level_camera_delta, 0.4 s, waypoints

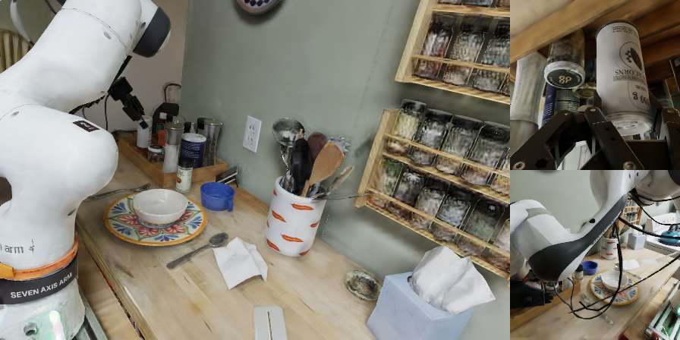R -332 359 1132, 61 78 13, -18 -3 98, 44. Camera 513, 7 38 92, 98 -18 0

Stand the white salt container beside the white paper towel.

R477461402494487507460
